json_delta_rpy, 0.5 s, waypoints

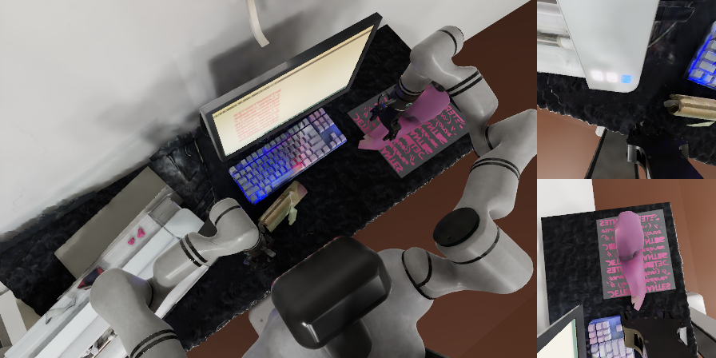R 295 -440 113, 0 1 -100, -99 12 0, 63. L 185 22 52, -19 -8 -98, 38 -93 0, 32. Camera 127 49 934, 25 -17 -95, -55 -83 0

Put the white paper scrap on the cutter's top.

{"right": {"position": {"x": 0.1, "y": 0.1, "z": -0.2}, "rotation": {"roll": 0.0, "pitch": 0.0, "yaw": 0.1}, "grip": 1.00}, "left": {"position": {"x": -10.4, "y": -5.5, "z": -18.9}, "rotation": {"roll": -0.4, "pitch": 2.0, "yaw": 0.0}, "grip": 0.49}}
